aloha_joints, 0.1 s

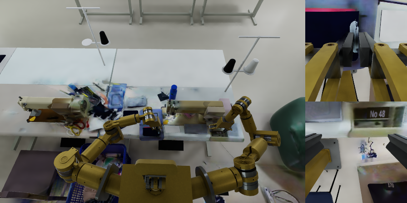R joints -54 34 88 -113 74 134 45, 371 -462 123, 0 1 -100, -3 -100 -1, 91. L joints 18 102 -18 -55 -65 86 -82, 405 -13 32, 1 -21 -98, 8 -98 21, 8. Camera -112 -5 1381, 51 3 -86, 4 -100 -2
[0.313, 1.782, -0.310, -0.957, -1.129, 1.502, -1.436, 0.09, -0.941, 0.593, 1.536, -1.973, 1.284, 2.347, 0.787, 1.00]

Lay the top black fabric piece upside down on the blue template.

[0.308, 1.782, -0.311, -0.957, -1.134, 1.505, -1.427, 0.26, -0.896, 0.659, 1.481, -1.955, 1.227, 2.356, 0.792, 0.93]
